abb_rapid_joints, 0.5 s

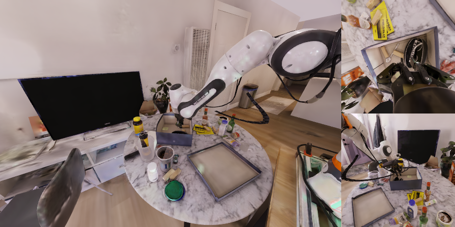R joints 22 44 -14 -91 -15 137 0, 712 70 129, 12 -32 -94, -36 87 -34, 32. Camera 260 602 582, 65 -61 -45, -69 -72 -2
MoveAbsJ [22.1,44.1,-14.1,-90.5,-14.5,137.4,-0.1], vmax, fine, tool0;
g_MoveTo 31.6;

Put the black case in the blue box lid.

MoveAbsJ [19.6,54.3,-13.4,-81.5,-13.8,136.4,-1.5], vmax, fine, tool0;
g_MoveTo 31.1;
